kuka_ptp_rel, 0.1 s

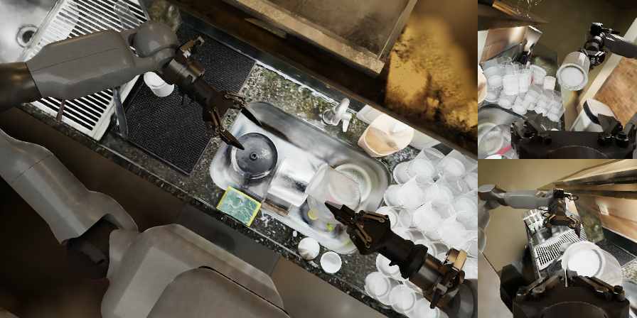R joints -21 -31 -10 125 104 -19 -64, 285 -147 409, 14 93 -33, 90 -26 -35, 5. L joints 103 29 -62 -107 -104 12 65, 345 69 368, -19 -96 -22, -87 6 49, 88. Camera 181 10 1103, 14 8 -99, 48 -88 0

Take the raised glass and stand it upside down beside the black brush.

R: PTP_REL {A1 0.75, A2 0.33, A3 -0.27, A4 1.72, A5 3.83, A6 0.73, A7 2.38}
R: GRIP(0.0)
L: PTP_REL {A1 2.44, A2 1.44, A3 -1.93, A4 -1.34, A5 -3.61, A6 -3.13, A7 -1.20}
L: GRIP(89.4)
